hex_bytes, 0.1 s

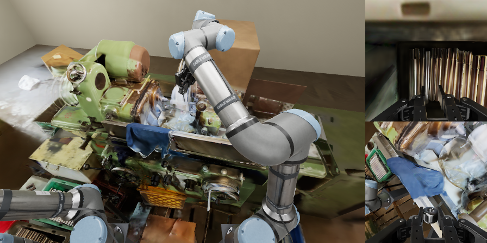R 4 495 653, -26 94 -22, 72 34 60, 29. L -650 1042 81, 2 100 0, -98 2 18, 27. Camera 1114, 0 74 68, 100 -1 0

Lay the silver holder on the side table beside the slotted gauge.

800800800800800800FFF8017FE7B7800800800B33
